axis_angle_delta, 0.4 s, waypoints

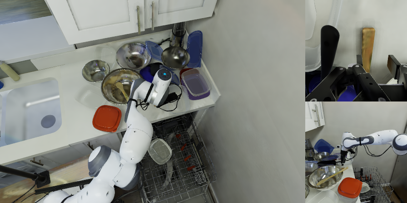R 616 477 85, -4 21 -98, -100 -9 3, 45. Camera 360 -75 1187, 19 42 -89, 92 -38 1

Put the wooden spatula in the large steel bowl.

position: 0.1 0.8 0.4; rotation: 0.80 -0.43 0.43 2.3; gripper: 4.5
